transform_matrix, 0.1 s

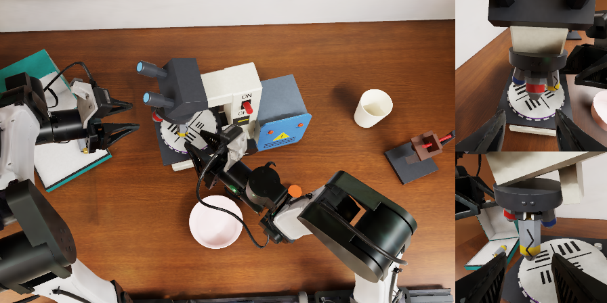R 336 87 163, 71 71 3, 68 -67 -30, 44. L 372 218 213, 30 -88 -36, -95 -32 1, 47. Camera 24 44 888, 37 -3 -93, -4 -100 1
right matrix: 0.195 0.682 0.705 0.336 -0.233 -0.666 0.708 0.087 0.953 -0.303 0.029 0.163; gripper: 0.044
left matrix: 0.123 -0.947 0.298 0.372 -0.338 -0.322 -0.884 0.218 0.933 0.008 -0.360 0.213; gripper: 0.047

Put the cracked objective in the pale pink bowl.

left matrix: 0.097 -0.969 0.226 0.376 -0.340 -0.245 -0.908 0.207 0.935 0.011 -0.354 0.206; gripper: 0.048
